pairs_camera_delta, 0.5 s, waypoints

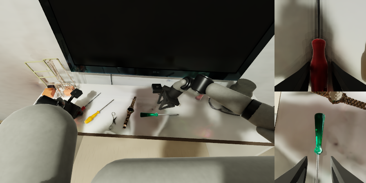R 116 70 686, -50 63 59, -8 -71 70, 35. L -319 115 743, 24 33 91, 87 35 -36, 32. Base. Camera 628, 0 -70 -72

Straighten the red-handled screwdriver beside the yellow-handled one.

R: rotation rx=-0.1 ry=+0.1 rz=+0.1 grip=+1 | L: position x=-1 y=-2 z=+0 rotation rx=+0.1 ry=-0.2 rz=+0.2 grip=-32
